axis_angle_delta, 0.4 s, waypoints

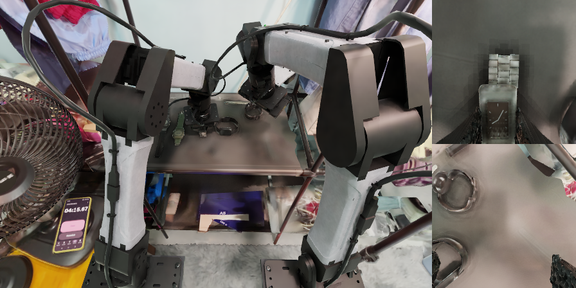R 412 -114 137, 36 -23 -91, -67 -73 -8, 81. L 437 74 14, 24 5 -97, 19 -98 0, 25. Camera -88 7 573, 63 2 -77, 3 -100 -1

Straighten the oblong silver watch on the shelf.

right gripper: 8.2
left position: 0.7 0.3 1.0; rotation: -0.02 -0.05 -1.00 10.2; gripper: 2.2
